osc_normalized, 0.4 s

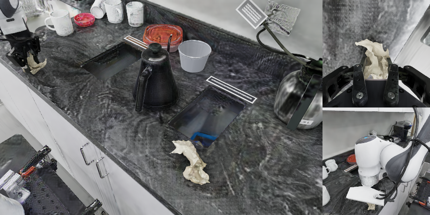R 344 406 26, -1 0 -100, -89 -45 1, 45. Camera 117 -432 557, 52 47 -72, 67 -74 0

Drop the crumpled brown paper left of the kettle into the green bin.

[0.039, -0.024, 0.135, -0.008, -0.009, 0.014, 0.88]
